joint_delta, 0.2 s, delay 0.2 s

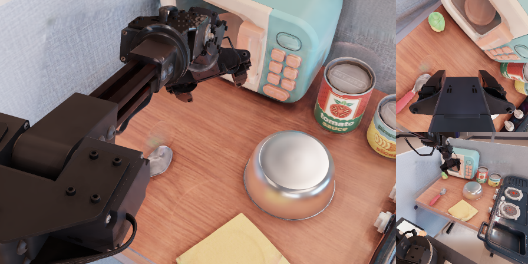R joints 16 10 16 -1 37 -32, 372 99 117, 42 10 -90, 68 -69 24, 55. Camera 1 -125 613, 49 32 -81, 55 -84 0

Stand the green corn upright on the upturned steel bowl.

R573722149501790775501
